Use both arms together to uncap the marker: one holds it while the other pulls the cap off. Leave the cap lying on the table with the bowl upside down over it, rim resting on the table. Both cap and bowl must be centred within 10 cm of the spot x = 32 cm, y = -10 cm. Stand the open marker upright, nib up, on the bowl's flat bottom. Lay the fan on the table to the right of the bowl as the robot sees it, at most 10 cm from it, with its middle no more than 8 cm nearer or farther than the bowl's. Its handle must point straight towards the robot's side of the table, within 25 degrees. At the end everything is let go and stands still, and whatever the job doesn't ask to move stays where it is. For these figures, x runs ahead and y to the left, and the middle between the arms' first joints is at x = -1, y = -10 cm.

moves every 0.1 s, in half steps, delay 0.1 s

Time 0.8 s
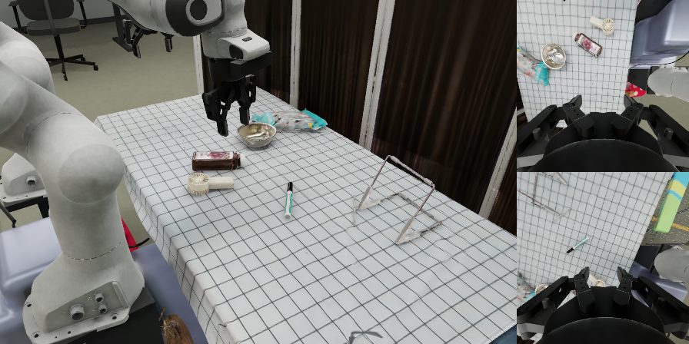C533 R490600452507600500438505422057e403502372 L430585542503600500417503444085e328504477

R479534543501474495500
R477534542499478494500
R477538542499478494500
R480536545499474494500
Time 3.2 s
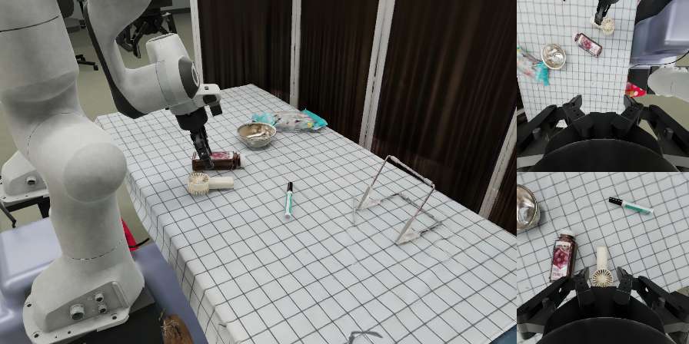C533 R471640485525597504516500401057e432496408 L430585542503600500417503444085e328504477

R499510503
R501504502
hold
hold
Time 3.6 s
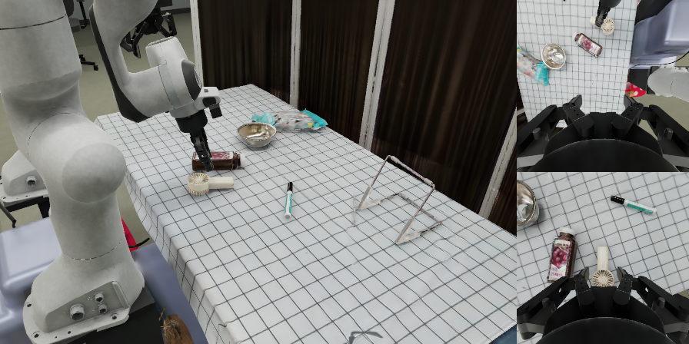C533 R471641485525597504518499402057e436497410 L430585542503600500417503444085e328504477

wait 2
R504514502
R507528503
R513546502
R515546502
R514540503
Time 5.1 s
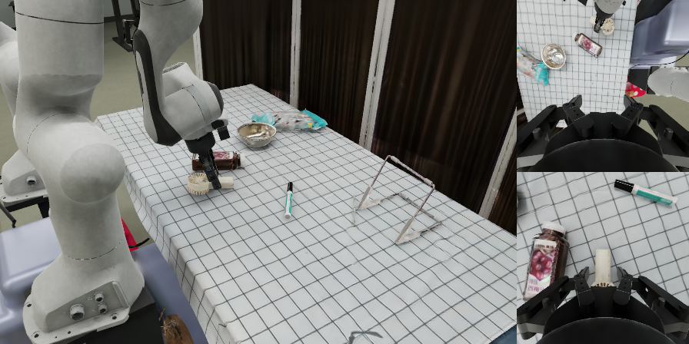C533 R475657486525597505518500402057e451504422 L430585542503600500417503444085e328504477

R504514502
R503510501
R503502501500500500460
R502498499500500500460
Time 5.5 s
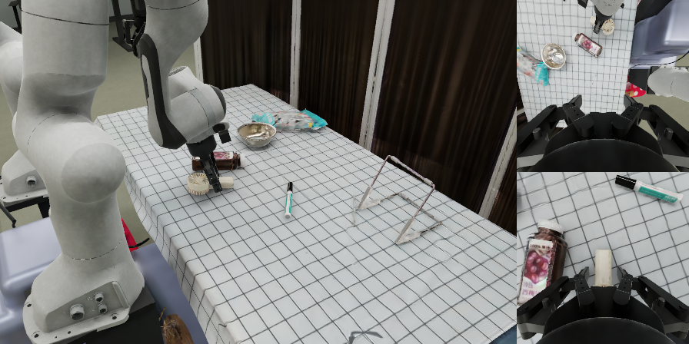C533 R476659486525597505518500402054e453505423 L430585542503600500417503444085e328504477

R500498500500500500460
R499498498500500500460
R499498498499500498465
R500498500499500498469
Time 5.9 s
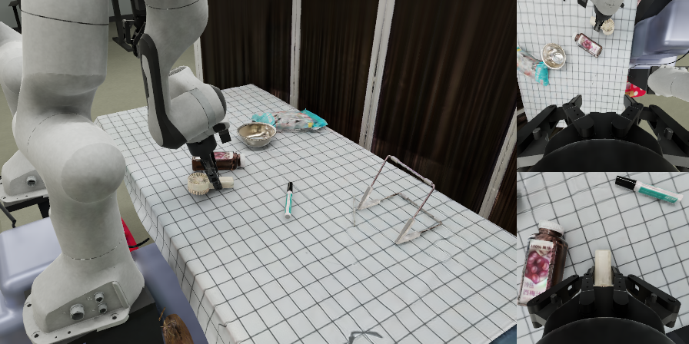C533 R476659486525597505519500402031e453505423 L430585542503600500417503444085e328504477

R502498499500500500469
R502500499500500500469
hold
hold
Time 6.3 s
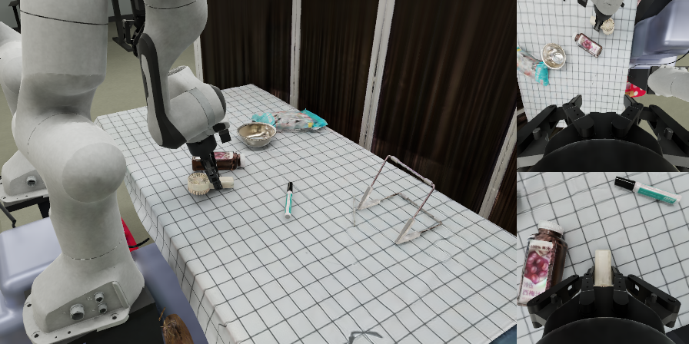C533 R476658486525597505518500402031e452505423 L430585542503600500417503444085e328504477

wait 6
R500488500501502502490
R500474500501506502490
R500466496502518503490
R497468490504528507490
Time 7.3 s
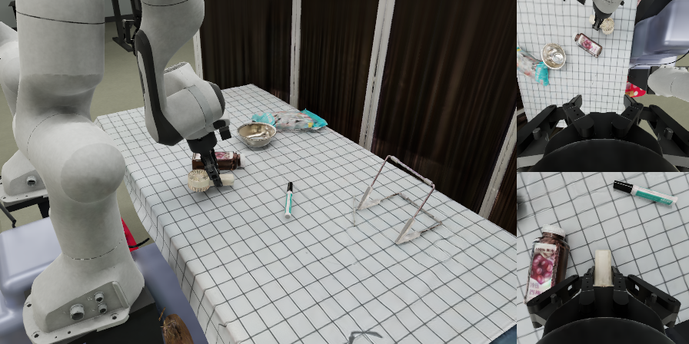C533 R476654486525597504511501401031e450503420 L430585542503600500417503444085e328504477

R497478488505532509490
R501482486505534509490
R499488482505536509490
R499488482505536509490
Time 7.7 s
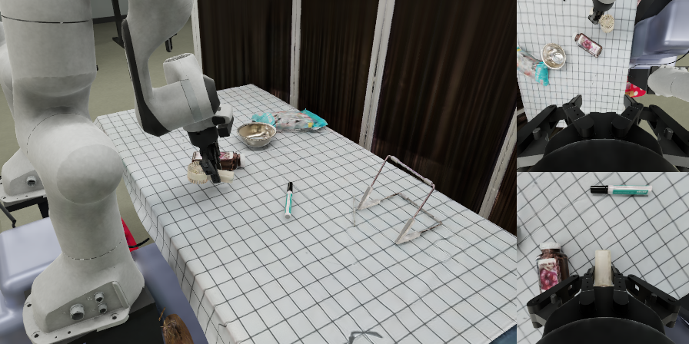C533 R476651483520598502485505401031e446500416 L430585542503600500417503444085e328504477

R499490479504536507490
R499490479502536508490
R498492478502536508490
R500492481502538508490
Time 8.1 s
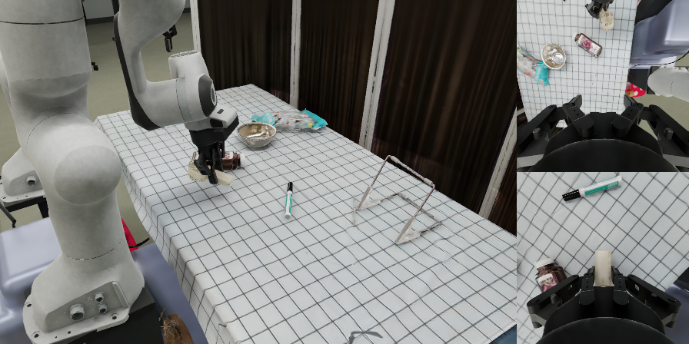C533 R476649479515599500458506410031e442499413 L430585542503600500417503444085e328504477

R501494478502538508490
R499494479501536506490
R499494479501536506490
R499496479501536506490
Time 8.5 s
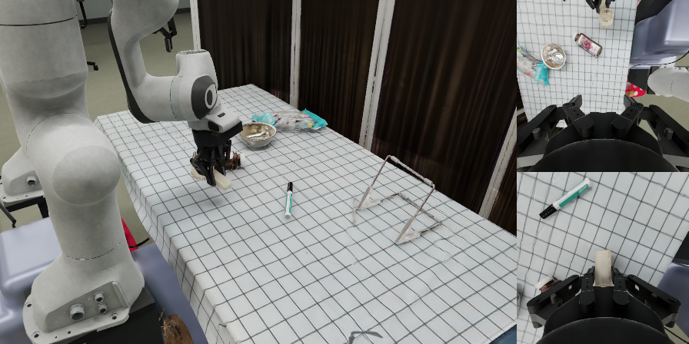C533 R477648475510599497434505425031e440498411 L430585542503600500417503444085e328504477

R501498478501536506490
R501496478500538504490
R500496477500538504490
R501496478499536505490
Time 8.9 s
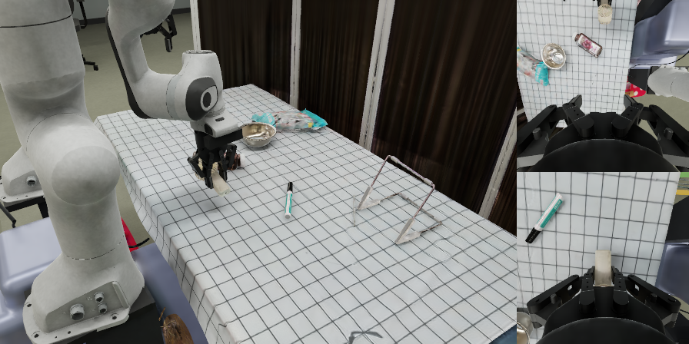C533 R477647471505600496415502447031e438497409 L430585542503600500417503444085e328504477

R503500477499536505490
R504500479499538505490
R501500478498538504490
R500498477498536504490
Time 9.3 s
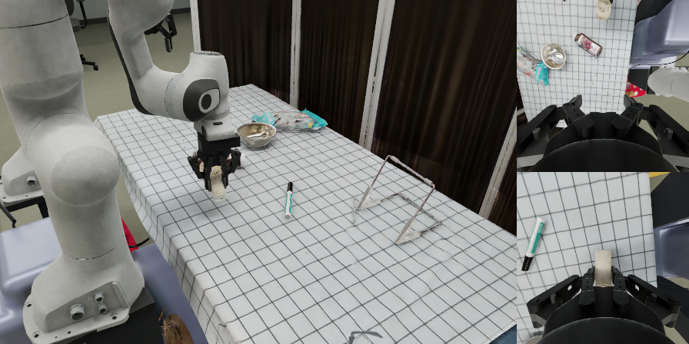C533 R477648466499600493404498474031e437497408 L430585542503600500417503444085e328504477

R501498478498536504490
R501500478498538504490
R502502480495538503490
R502504480495536503490
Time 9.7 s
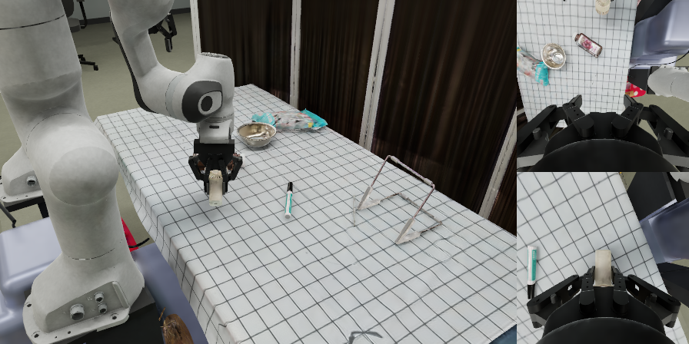C533 R478648461495599491400495502031e437497407 L430585542503600500417503444085e328504477

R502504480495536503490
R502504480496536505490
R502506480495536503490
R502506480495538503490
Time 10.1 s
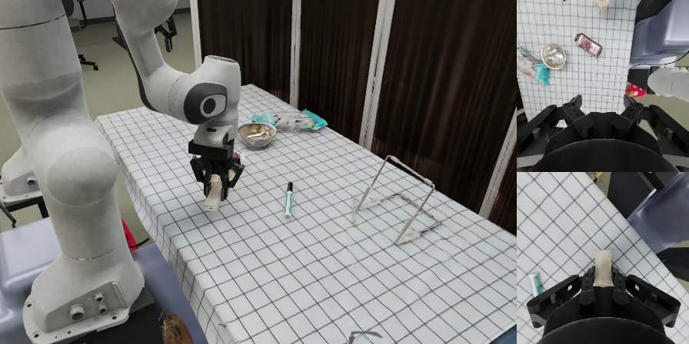C533 R478649457490599489405493530031e438497407 L430585542503600500417503444085e328504477

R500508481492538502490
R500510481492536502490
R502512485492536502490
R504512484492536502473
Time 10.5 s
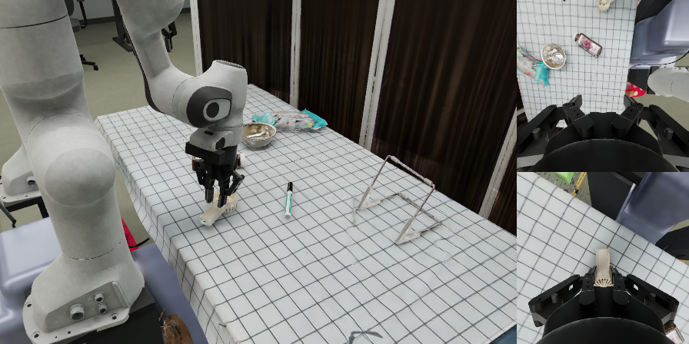C533 R478651453485598487417495556018e440497408 L430585542503600500417503444085e328504477

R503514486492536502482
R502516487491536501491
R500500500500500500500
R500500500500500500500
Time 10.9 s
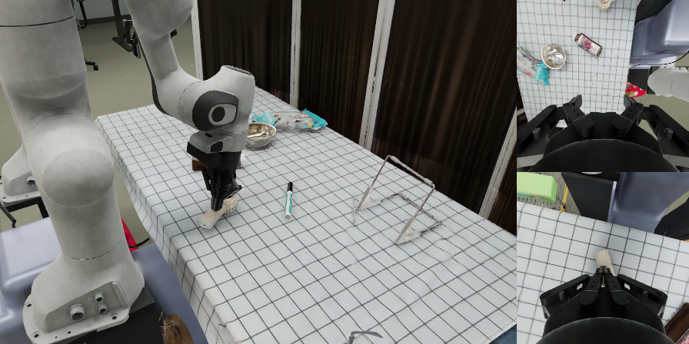C533 R479652451482597485427497569001e442498408 L430585542503600500417503444085e328504477

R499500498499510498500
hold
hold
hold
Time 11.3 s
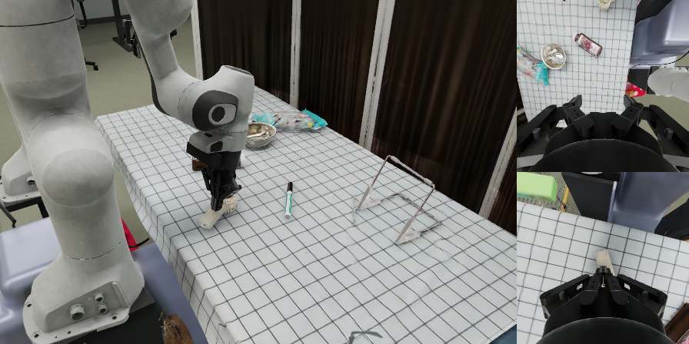C533 R479652451482597485431498572001e442498408 L430585542503600500417503444085e328504477

R500492500500500500540
R500484500500498500540
R500480507498486501540
R498484513498474501540
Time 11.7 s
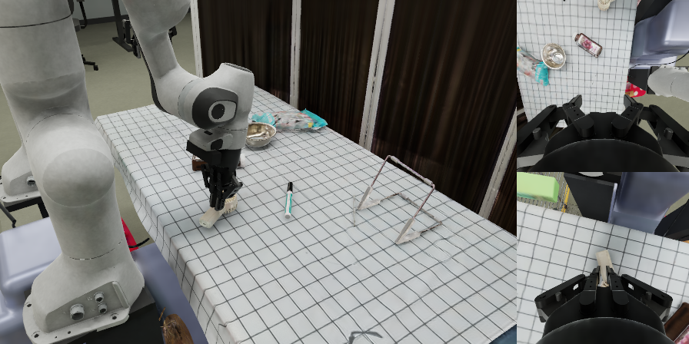C533 R479650451483597484427498569023e441497408 L430585542503600500417503444085e328504477

R498492515497472502536
R498496513496472500527
R502498511497476499518
R502500511498482501509
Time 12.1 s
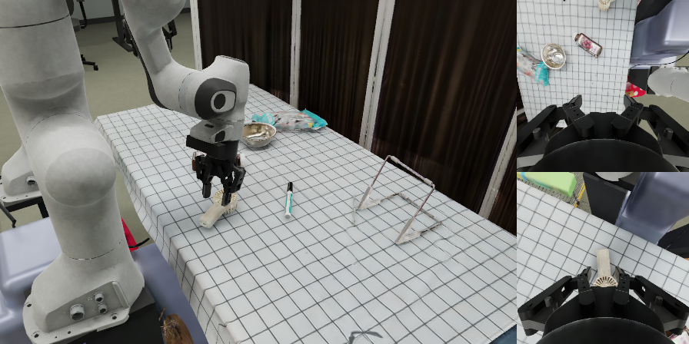C533 R478648454487597479415500552058e440497408 L430585542503600500417503444085e328504477

R500500507498484501500
R501500506498490501500
R498500504
hold
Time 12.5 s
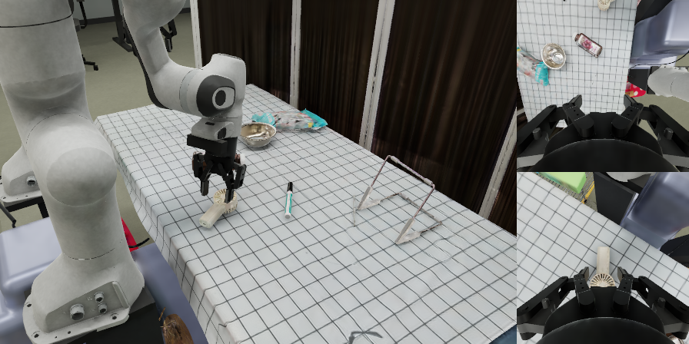C533 R478648455488597477411500545058e440497409 L430585542503600500417503444085e328504477

hold
hold
R498514497500504500500
R497528490500506500500
R499524494
